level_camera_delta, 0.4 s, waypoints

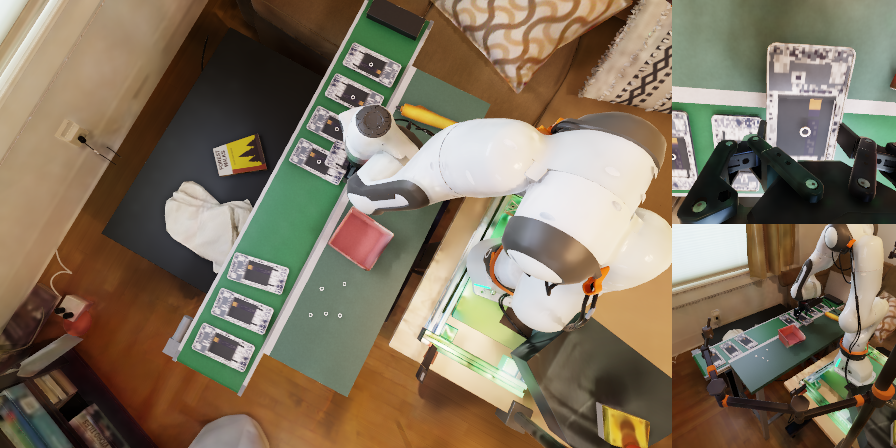R 59 1070 272, -3 100 0, -42 -1 -91, 80. Camera 1407, 0 100 10, 100 0 0

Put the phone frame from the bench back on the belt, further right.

R442507474500502497460
